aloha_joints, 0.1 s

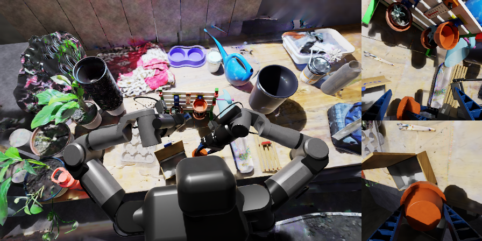R joints -68 -79 55 -123 -116 66 -33, 256 -84 159, -17 54 -82, -8 -84 -54, 58. L joints -91 60 -44 -121 90 81 -20, 364 7 287, 36 -40 -84, 32 -80 51, 89. Camera 19 30 1137, 39 -2 -92, -9 -100 -2
[-1.582, 1.052, -0.766, -2.114, 1.571, 1.413, -0.347, 0.88, -1.184, -1.385, 0.959, -2.140, -2.028, 1.145, -0.570, 0.58]

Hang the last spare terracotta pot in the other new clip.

[-1.584, 0.957, -0.764, -2.129, 1.485, 1.375, -0.686, 0.96, -1.030, -1.363, 0.853, -1.867, -2.358, 1.223, -1.028, 0.17]
